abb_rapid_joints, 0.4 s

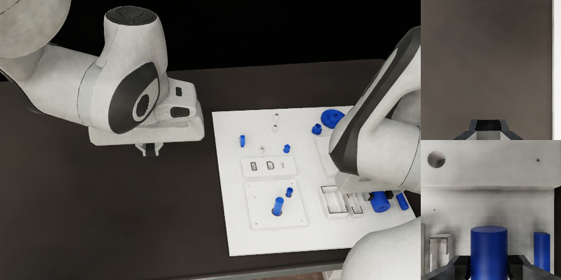R joints -20 14 -1 -163 9 178 17, 317 -390 34, 0 0 -100, -4 -100 0, 32. L joints -6 7 -18 -147 5 153 20, 409 56 129, 0 0 -100, -6 -100 0, 0. Camera -98 27 708, 66 -11 -74, -14 -99 2
T_ROB_R: MoveAbsJ [-19.9,14.5,-1.5,-163.0,9.0,177.6,16.9], vmax, fine, tool0;
T_ROB_R: g_MoveTo 32.2;
T_ROB_L: MoveAbsJ [-6.4,6.8,-18.4,-146.8,4.5,153.5,19.8], vmax, fine, tool0;
T_ROB_L: g_MoveTo 0.0;

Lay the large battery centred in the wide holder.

T_ROB_R: MoveAbsJ [-14.7,8.8,-6.6,-164.4,7.2,172.9,19.1], vmax, fine, tool0;
T_ROB_R: g_MoveTo 0.0;
